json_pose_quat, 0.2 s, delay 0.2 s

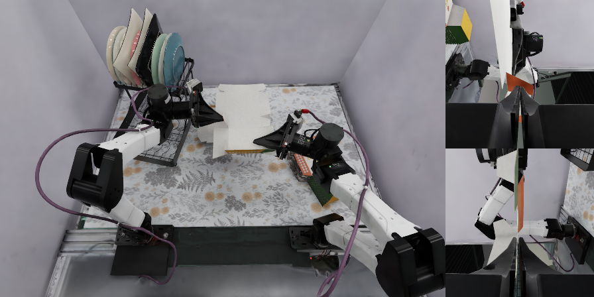R 222 -77 294, 40 92 -2, -2 -2 -100, 2. L 300 37 307, 6 -100 2, 2 2 100, 0. Camera -140 6 849, 52 3 -86, 2 -100 -2
{"right": {"position": [0.222, -0.077, 0.294], "rotation": [0.685, -0.700, 0.147, -0.138], "gripper": 0.002}, "left": {"position": [0.300, 0.037, 0.307], "rotation": [0.713, 0.700, 0.031, 0.014], "gripper": 0.000}}

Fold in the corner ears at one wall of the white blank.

{"right": {"rotation": [0.686, -0.699, 0.147, -0.139], "gripper": 0.000}, "left": {"position": [0.296, 0.032, 0.312], "rotation": [0.713, 0.700, 0.031, 0.024]}}
